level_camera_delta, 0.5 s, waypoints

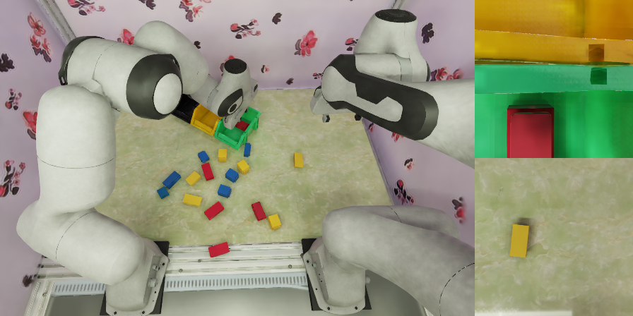R 298 535 447, 3 100 -2, 100 -3 5, 78. L 23 775 662, 9 98 17, 52 -19 83, 36. Camera 851, 0 86 51, 100 0 0

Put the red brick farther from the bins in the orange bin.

L507451434496511503521
